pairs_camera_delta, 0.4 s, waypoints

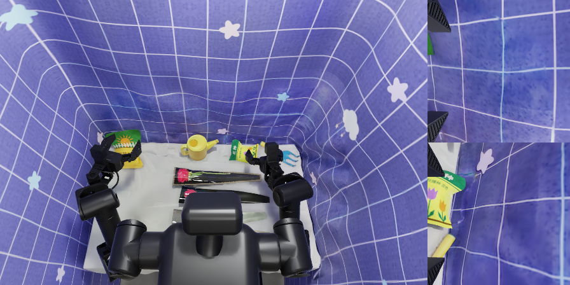R 217 30 1242, -13 -43 89, 99 -11 9, 108. L -366 -26 1132, 24 -68 69, 97 22 -11, 108. Camera 1235, 1 -50 -87

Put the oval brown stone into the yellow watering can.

R: position x=+15 y=+13 z=+2 rotation rx=-6.7 ry=+0.5 rz=-4.3 grip=-11
